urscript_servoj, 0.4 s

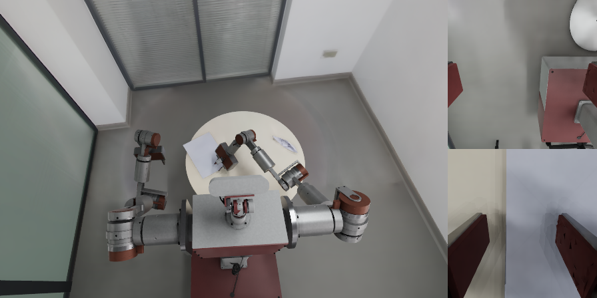R joints 144 -103 -122 -44 43 87 -87, 473 62 41, -8 43 -90, 88 46 15, 46. L joints -115 -87 103 -109 -11 131 -19, 469 430 142, 1 0 -100, 1 -100 0, 84. Camera -176 41 1375, 50 -1 -87, -6 -100 -2
servoj([2.5156, -1.7890, -2.1251, -0.7712, 0.7523, 1.5190, -1.5230]) # right
rq_move(115) # right
servoj([-1.9988, -1.5196, 1.8058, -1.8993, -0.1881, 2.2869, -0.3276]) # left
rq_move(0) # left

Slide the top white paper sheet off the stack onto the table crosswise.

servoj([2.4999, -1.7635, -2.1775, -0.8031, 0.7952, 1.4908, -1.5078]) # right
rq_move(119) # right
